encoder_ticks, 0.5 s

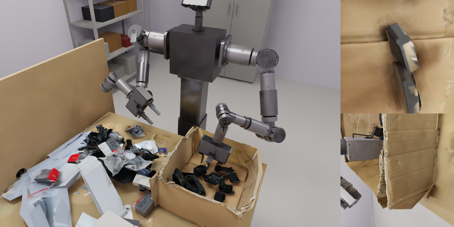R joints 130 -105 -77 -92 43 116 25, 434 -37 244, 10 84 -53, 0 -53 -85, 79. L joints -114 -73 139 -115 -38 107 -61, 414 267 42, -1 -16 -99, 0 -99 16, 68. Camera 1281 507 957, -73 -39 -56, -47 88 0
3522,853,1177,1002,2538,3365,2337,79,754,1220,3624,740,1621,3270,1359,68

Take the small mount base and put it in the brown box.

3522,853,1177,1002,2538,3365,2337,79,617,1147,3563,749,1506,3337,1273,68
